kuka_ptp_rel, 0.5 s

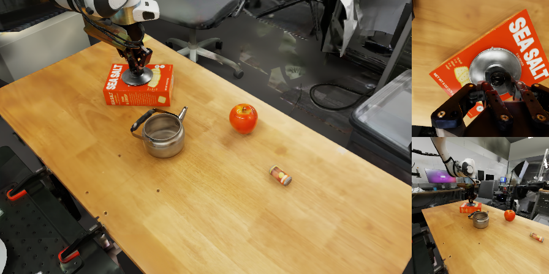R joints 26 33 -4 -109 4 142 10, 590 238 90, 0 0 -100, -16 99 0, 25. Camera 145 -503 701, 48 48 -74, 71 -71 0

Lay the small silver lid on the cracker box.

PTP_REL {A1 0.25, A2 0.04, A3 -0.26, A4 -0.01, A5 0.21, A6 0.03, A7 -0.12}
GRIP(0.0)
